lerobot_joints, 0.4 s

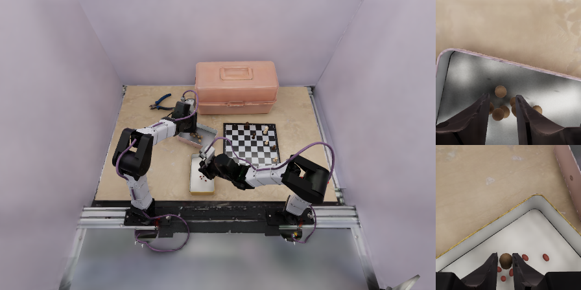R joints 63 94 39 30 4 7, 202 79 77, 46 77 -44, 83 -55 -9, 14. L joints -20 108 69 -8 0 -14, 433 130 49, 61 -24 -76, -18 -97 17, 28. Camera -161 12 962, 48 -1 -88, -1 -100 1
{"right_j1.pos": 63.2, "right_j2.pos": 94.3, "right_j3.pos": 39.1, "right_j4.pos": 29.8, "right_j5.pos": 3.7, "right_j6.pos": 7.0, "right_grip.pos": 16, "left_j1.pos": -20.4, "left_j2.pos": 108.5, "left_j3.pos": 68.5, "left_j4.pos": -8.4, "left_j5.pos": 0.0, "left_j6.pos": -14.0, "left_grip.pos": 31}

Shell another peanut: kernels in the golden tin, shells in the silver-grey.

{"right_j1.pos": 63.2, "right_j2.pos": 91.3, "right_j3.pos": 40.9, "right_j4.pos": 25.0, "right_j5.pos": 3.9, "right_j6.pos": 7.2, "right_grip.pos": 13, "left_j1.pos": -20.5, "left_j2.pos": 105.9, "left_j3.pos": 72.1, "left_j4.pos": -14.7, "left_j5.pos": 0.0, "left_j6.pos": -14.0, "left_grip.pos": 32}
